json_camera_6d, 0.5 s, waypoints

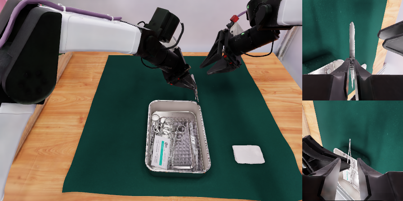R 175 -104 620, -65 24 72, 71 51 48, 31. L 126 -51 611, 67 28 68, 71 -50 -50, 9. Camera 494, -1 -71 -70
{"right": {"position": [0.175, -0.104, 0.620], "rotation": [0.251, -0.824, 0.508, 0.715, 0.512, 0.476], "gripper": 0.031}, "left": {"position": [0.126, -0.051, 0.611], "rotation": [-0.201, -0.821, 0.534, 0.711, -0.497, -0.497], "gripper": 0.009}}

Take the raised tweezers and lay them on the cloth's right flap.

{"right": {"position": [0.159, -0.092, 0.633], "rotation": [0.250, -0.824, 0.509, 0.716, 0.511, 0.476], "gripper": 0.030}, "left": {"position": [0.126, -0.051, 0.611], "rotation": [-0.201, -0.821, 0.534, 0.711, -0.497, -0.497], "gripper": 0.000}}
